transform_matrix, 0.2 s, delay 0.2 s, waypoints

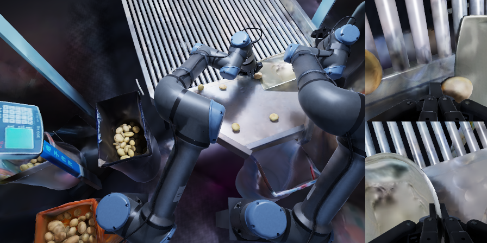R 740 -565 93, 34 -2 -94, 4 -100 3, 7. L 700 -316 15, 7 -42 -91, 16 -89 42, 0. Camera -17 18 1014, 40 2 -92, 4 -100 0
right matrix: 0.938 0.040 0.345 0.740 0.048 -0.999 -0.015 -0.565 0.343 0.031 -0.939 0.093; gripper: 0.007
left matrix: 0.985 0.155 0.071 0.700 0.171 -0.894 -0.415 -0.316 -0.001 0.421 -0.907 0.015; gripper: 0.000

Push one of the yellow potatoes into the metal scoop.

right matrix: 0.938 0.039 0.346 0.741 0.047 -0.999 -0.016 -0.565 0.345 0.032 -0.938 0.093; gripper: 0.000
left matrix: 0.985 0.155 0.072 0.701 0.171 -0.893 -0.416 -0.322 0.000 0.422 -0.907 0.015
